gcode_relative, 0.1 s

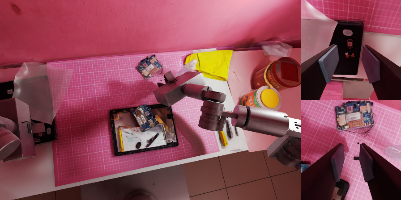R 527 -137 46, 43 18 -88, 38 -93 0, 25. L 415 324 60, 0 1 -100, -100 -9 0, 40. Camera 317 78 743, 21 -21 -95, -18 -97 17

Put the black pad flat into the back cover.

T1 G91 G1 X0.6 Y0.2 Z-0.6 A0.1 B0.0 C0.0 S22.8
T2 G91 G1 X0.0 Y0.0 Z0.0 A0.0 B0.0 C0.0 S39.9
